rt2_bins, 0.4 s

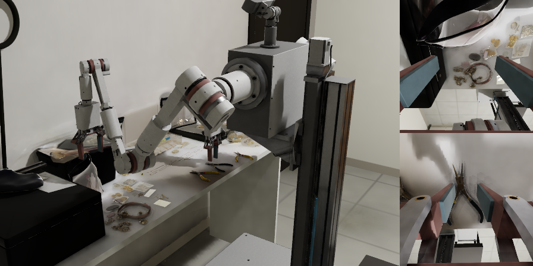R 344 -175 39, -1 0 -100, -2 -100 0, 33. L 473 402 209, -1 1 -100, -2 -100 -1, 78. Camera -754 1447 865, 55 -76 -34, -81 -58 0

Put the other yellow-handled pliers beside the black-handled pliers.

0 123 110 144 128 127 97 145 128 128 128 128 128 128 0
